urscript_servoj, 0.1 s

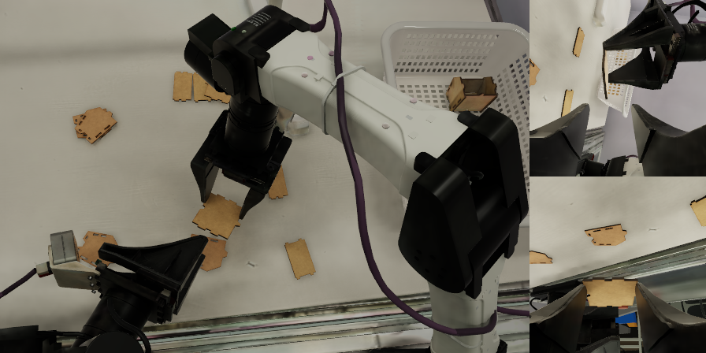R joints 42 122 106 -80 -14 67, 229 -2 106, -25 10 -96, -42 -91 2, 52. L joints -84 63 11 24 -57 -113, 153 41 126, 88 -40 -26, 24 -12 96, 44. Camera 21 5 719, 37 -9 -93, -2 -100 9
servoj([0.7345, 2.1372, 1.8415, -1.3886, -0.2376, 1.1615]) # right
rq_move(101) # right
servoj([-1.4702, 1.0975, 0.1889, 0.4243, -0.9875, -1.9696]) # left
rq_move(125) # left

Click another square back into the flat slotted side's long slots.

servoj([0.7349, 2.1287, 1.8414, -1.3825, -0.2295, 1.1607]) # right
rq_move(134) # right
servoj([-1.4600, 1.1039, 0.1845, 0.4581, -0.9652, -1.9502]) # left
rq_move(124) # left
